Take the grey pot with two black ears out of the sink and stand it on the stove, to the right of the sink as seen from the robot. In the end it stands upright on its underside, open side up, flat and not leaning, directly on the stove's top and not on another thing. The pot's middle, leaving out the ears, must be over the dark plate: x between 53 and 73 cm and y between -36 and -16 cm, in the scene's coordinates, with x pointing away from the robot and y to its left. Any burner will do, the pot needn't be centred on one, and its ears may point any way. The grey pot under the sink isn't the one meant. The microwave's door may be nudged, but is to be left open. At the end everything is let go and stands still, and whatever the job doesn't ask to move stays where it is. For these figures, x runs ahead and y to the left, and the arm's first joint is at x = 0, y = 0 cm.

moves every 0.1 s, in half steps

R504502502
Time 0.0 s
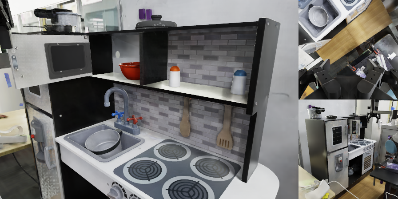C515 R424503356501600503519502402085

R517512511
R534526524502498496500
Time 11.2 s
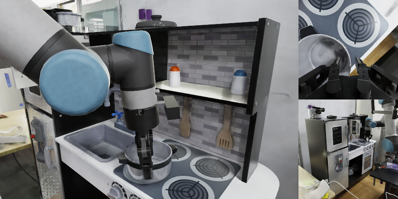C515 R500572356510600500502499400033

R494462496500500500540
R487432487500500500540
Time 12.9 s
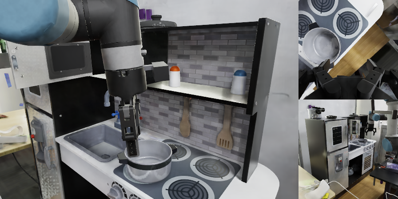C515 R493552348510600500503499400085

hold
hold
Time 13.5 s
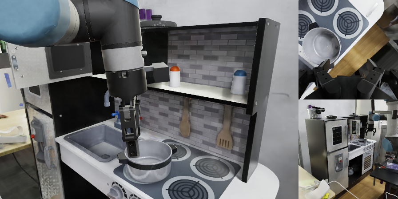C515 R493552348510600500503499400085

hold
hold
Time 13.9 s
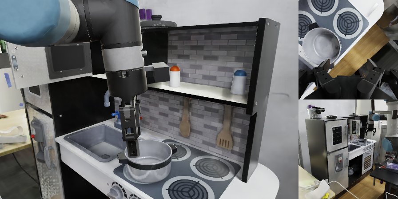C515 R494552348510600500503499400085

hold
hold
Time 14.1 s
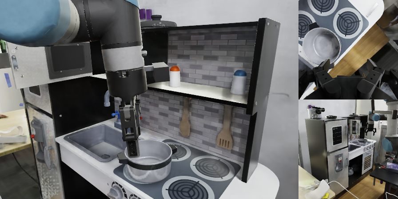C515 R494552348510600500503499400085

hold
hold
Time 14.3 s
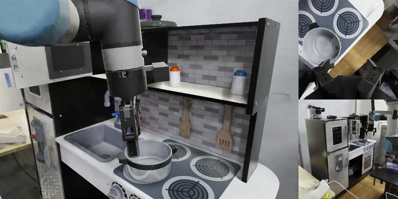C515 R493552348510600500503499400085

done
